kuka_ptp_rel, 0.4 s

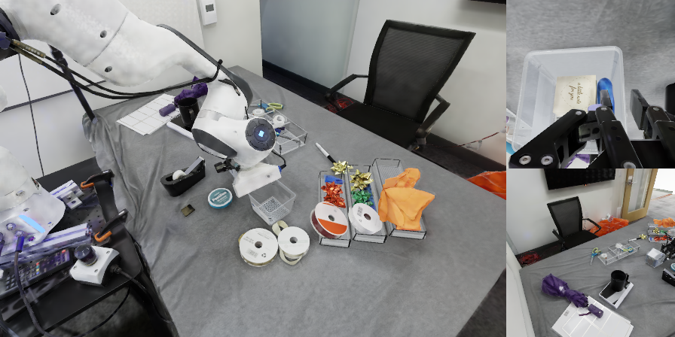R joints -50 43 23 -109 28 129 -137, 546 -144 59, 9 64 -76, -99 12 -2, 26. Camera 269 -724 620, 39 63 -67, 82 -57 -6

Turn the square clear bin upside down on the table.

PTP_REL {A1 0.18, A2 -4.97, A3 -1.24, A4 -1.23, A5 -1.20, A6 -1.46, A7 1.65}
GRIP(26.1)
